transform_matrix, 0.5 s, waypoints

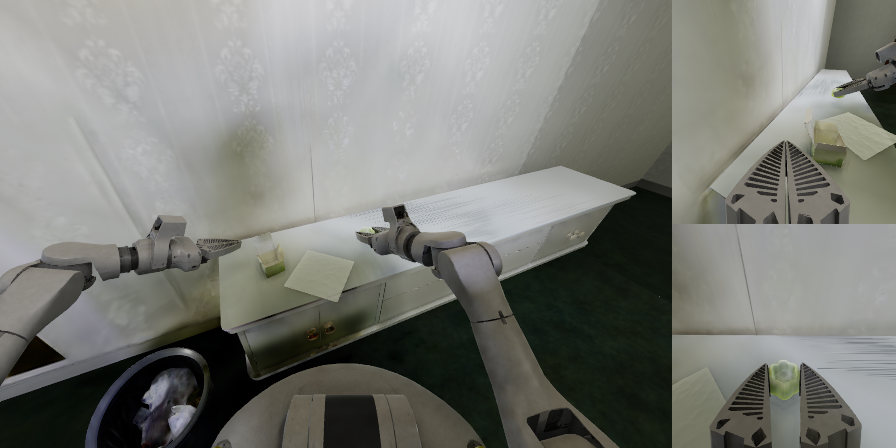R 667 -73 497, 80 37 -48, 42 -91 0, 51. L 592 318 511, 66 -64 -41, -70 -72 0, 0. Base. Camera 41 26 989, 81 0 -59, 0 -100 0
right matrix: 0.432 0.417 0.800 0.667 0.199 -0.909 0.366 -0.073 0.880 0.001 -0.476 0.497; gripper: 0.051
left matrix: 0.291 -0.697 0.656 0.592 -0.285 -0.717 -0.636 0.318 0.913 -0.002 -0.407 0.511; gripper: 0.000
base: 0.000 0.000 0.000

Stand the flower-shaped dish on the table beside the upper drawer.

right matrix: 0.446 0.359 0.820 0.707 0.169 -0.933 0.316 -0.129 0.879 -0.002 -0.477 0.493; gripper: 0.046
left matrix: 0.291 -0.697 0.655 0.592 -0.286 -0.717 -0.636 0.318 0.913 -0.002 -0.408 0.511
